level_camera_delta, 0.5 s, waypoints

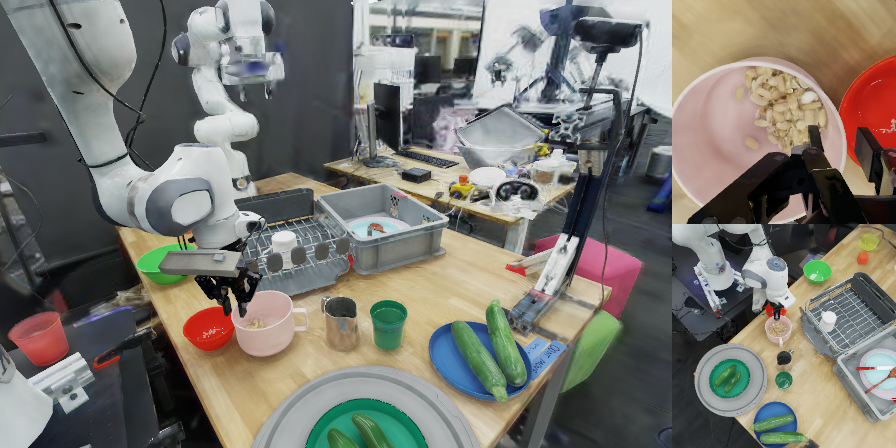R -236 446 550, -1 100 -2, -99 -1 15, 30. Camera 534, -2 43 90, 100 5 0

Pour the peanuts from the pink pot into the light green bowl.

R498508507502501499499
